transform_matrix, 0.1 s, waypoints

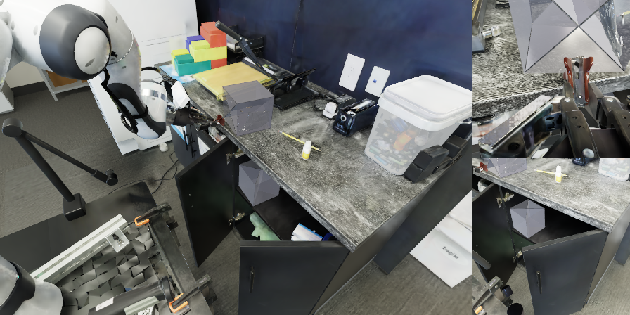R 643 397 422, 89 -13 -44, -15 -99 -1, 21. Camera 291 -361 984, 39 63 -67, 85 -52 0
matrix: 0.435 -0.149 0.888 0.643 -0.074 -0.989 -0.129 0.397 0.897 -0.009 -0.441 0.422; gripper: 0.021

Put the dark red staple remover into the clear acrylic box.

matrix: 0.424 -0.140 0.895 0.650 -0.059 -0.990 -0.127 0.396 0.904 0.001 -0.428 0.421; gripper: 0.000
